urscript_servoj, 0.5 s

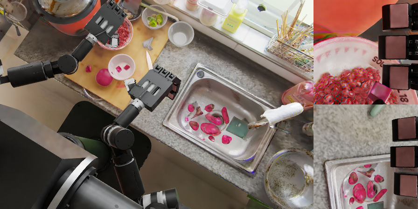R joints 107 -98 -134 -93 -58 64 45, 464 -158 341, 53 55 -64, 52 -81 -27, 41, tips -25 92 160, -32 132 160, -37 155 138, -34 173 111. L joints 54 97 140 51 83 -37 100, 646 160 269, 46 -59 -67, -81 -59 -4, 24, tips -20 -99 156, -33 -122 142, -41 -140 116, -39 -159 91. Torso joints 21. Base. Camera 239 -304 1538, 14 8 -99, 51 -86 0
servoj([1.8752, -1.7067, -2.3458, -1.6202, -1.0094, 1.1165, 0.7780]) # right
rq_move(165) # right
set_thumb([-0.025, 0.092, 0.160]) # right
set_index([-0.032, 0.132, 0.160]) # right
set_middle([-0.037, 0.155, 0.138]) # right
set_ring([-0.034, 0.173, 0.111]) # right
servoj([0.9404, 1.6957, 2.4459, 0.8940, 1.4418, -0.6407, 1.7445]) # left
rq_move(205) # left
set_thumb([-0.020, -0.099, 0.156]) # left
set_index([-0.033, -0.122, 0.142]) # left
set_middle([-0.041, -0.140, 0.116]) # left
set_ring([-0.039, -0.159, 0.091]) # left
set_torso([0.021])
set_base([0.000, 0.000, 0.0000])

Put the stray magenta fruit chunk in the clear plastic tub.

rq_move(168) # right
set_thumb([-0.025, 0.092, 0.161]) # right
set_ring([-0.034, 0.173, 0.110]) # right
servoj([0.9933, 1.7045, 2.4082, 0.9759, 1.4337, -0.6401, 1.8424]) # left
rq_move(207) # left
set_thumb([-0.021, -0.099, 0.156]) # left
set_index([-0.033, -0.123, 0.142]) # left
set_middle([-0.041, -0.141, 0.117]) # left
set_ring([-0.039, -0.160, 0.092]) # left
set_base([0.000, 0.000, -0.0005])
